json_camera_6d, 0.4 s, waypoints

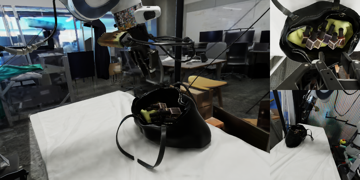R 47 -56 556, 33 80 50, -55 -26 79, 36. Camera 397, -4 -95 -32
{"arm": {"position": [0.047, -0.056, 0.556], "rotation": [-0.765, 0.535, -0.360, -0.554, -0.260, 0.791], "gripper": 0.036}}

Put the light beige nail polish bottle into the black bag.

{"arm": {"position": [0.050, -0.057, 0.553], "rotation": [-0.777, 0.518, -0.357, -0.539, -0.254, 0.803], "gripper": 0.037}}
